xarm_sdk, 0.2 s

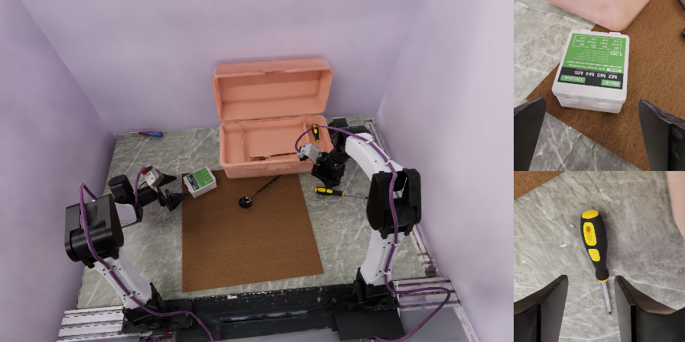R 376 -271 95, 9 26 -96, 93 -37 -2, 43. L 410 260 79, 54 -82 -16, -83 -55 0, 85. Camera -117 5 946, 55 -3 -84, -8 -100 -2
right.set_servo_cartesian([376.1, -270.6, 94.7, -179.0, -15.7, 67.8])
right.set_gripper_position(431)
left.set_servo_cartesian([409.9, 260.2, 79.3, 180.0, -81.0, -56.5])
left.set_gripper_position(845)

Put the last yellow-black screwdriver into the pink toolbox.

right.set_servo_cartesian([380.5, -267.6, 84.6, -180.5, -15.6, 73.1])
left.set_servo_cartesian([413.2, 264.3, 76.1, 181.7, -81.6, -57.6])
left.set_gripper_position(850)
